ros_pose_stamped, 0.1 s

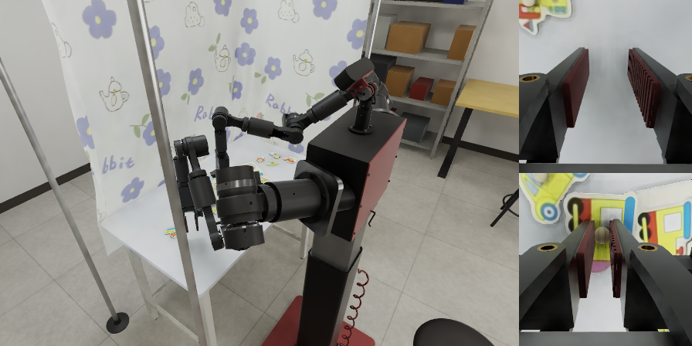R 480 -3 49, 1 0 -100, 81 -59 1, 11. L 435 240 62, 1 -1 -100, -64 -77 0, 31. Camera -304 806 931, 49 -67 -56, -81 -59 0
right_pose: {position: {x: 0.4805, y: -0.0034, z: 0.0486}, orientation: {x: 0.892, y: 0.452, z: 0.005, w: 0.002}}
right_gripper: {position: 0.0114}
left_pose: {position: {x: 0.4351, y: 0.2405, z: 0.0618}, orientation: {x: 0.940, y: -0.341, z: 0.006, w: 0.003}}
left_gripper: {position: 0.0313}

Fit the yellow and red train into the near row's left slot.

right_pose: {position: {x: 0.5045, y: -0.0256, z: 0.0494}, orientation: {x: 0.867, y: 0.498, z: 0.002, w: -0.001}}
right_gripper: {position: 0.0000}
left_pose: {position: {x: 0.4352, y: 0.2405, z: 0.0617}, orientation: {x: 0.940, y: -0.341, z: 0.005, w: 0.004}}
left_gripper: {position: 0.0322}
